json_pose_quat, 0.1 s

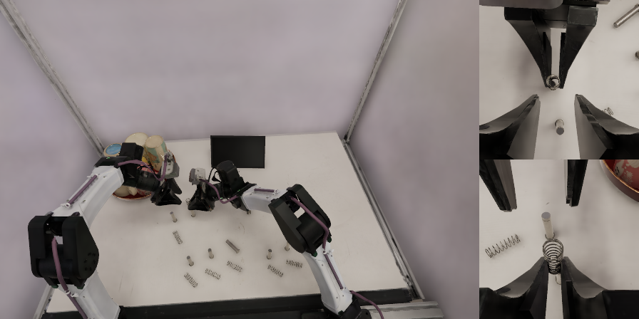R 376 126 85, -2 97 -26, 100 0 -4, 14. L 371 152 152, 5 -82 -57, -100 -7 2, 37. Camera -105 -46 859, 66 -1 -75, -5 -100 -3
{"right": {"position": [0.376, 0.126, 0.085], "rotation": [0.444, -0.569, -0.553, -0.417], "gripper": 0.014}, "left": {"position": [0.371, 0.152, 0.152], "rotation": [0.325, 0.652, -0.598, 0.334], "gripper": 0.037}}

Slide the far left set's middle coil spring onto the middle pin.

{"right": {"position": [0.379, 0.126, 0.095], "rotation": [0.442, -0.561, -0.553, -0.429], "gripper": 0.000}, "left": {"position": [0.376, 0.142, 0.152], "rotation": [0.335, 0.634, -0.611, 0.334]}}
